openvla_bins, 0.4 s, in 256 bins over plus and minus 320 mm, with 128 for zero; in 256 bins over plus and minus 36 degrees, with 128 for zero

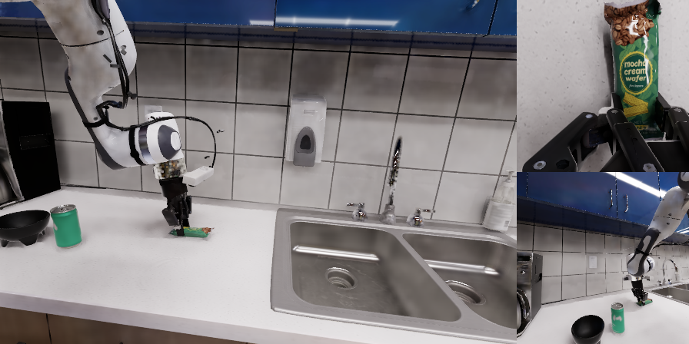R -227 174 764, 14 97 20, -17 22 -96, 33. Camera 382, 6 -97 -24

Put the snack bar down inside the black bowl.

130 105 123 128 128 128 0
